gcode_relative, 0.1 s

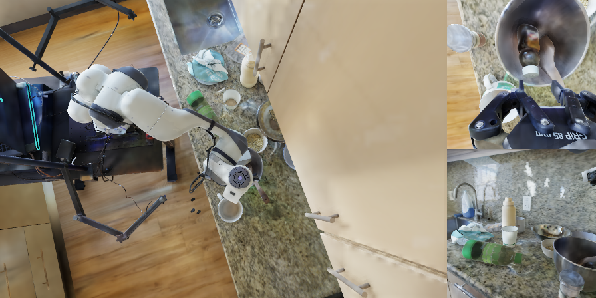R 581 -423 187, 8 2 -100, 99 12 8, 51. Camera 505 -485 1372, 1 18 -98, 99 -12 -1

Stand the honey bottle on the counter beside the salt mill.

G91 G1 X1.9 Y3.5 Z-11.2 A-0.5 B3.0 C-1.1 S50.7
